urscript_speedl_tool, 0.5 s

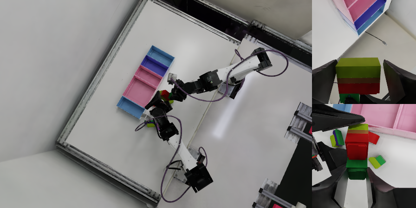R 91 1120 179, -78 62 -4, 22 34 91, 31. L 32 1152 175, -20 61 77, -60 -70 39, 80. Camera 1336, 0 99 12, 100 0 0

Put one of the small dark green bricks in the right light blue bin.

speedl(in_tool([-0.001, 0.001, 0.003, -0.02, 0.00, 0.00]), a=5) # right
rq_move(196) # right
speedl(in_tool([-0.018, 0.001, -0.012, 0.00, 0.01, 0.00]), a=5) # left
rq_move(26) # left
